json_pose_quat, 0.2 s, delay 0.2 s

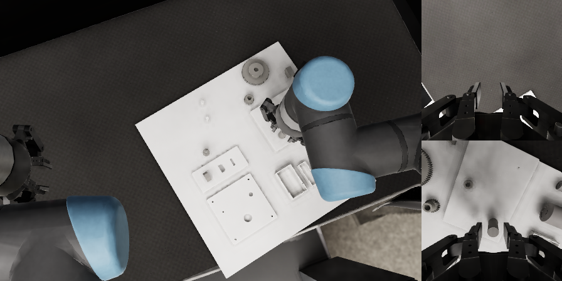R 440 -161 58, 0 0 -100, -81 -59 0, 32. L 469 280 224, 0 0 -100, 93 -37 0, 28. Camera 317 44 833, 19 -7 -98, -32 -95 0
{"right": {"position": [0.440, -0.161, 0.058], "rotation": [0.001, 0.892, -0.451, 0.000], "gripper": 0.032}, "left": {"position": [0.469, 0.280, 0.224], "rotation": [0.000, -0.829, -0.559, 0.002], "gripper": 0.028}}

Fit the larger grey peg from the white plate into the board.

{"right": {"position": [0.440, -0.162, 0.054], "rotation": [0.000, 0.892, -0.452, 0.000]}}
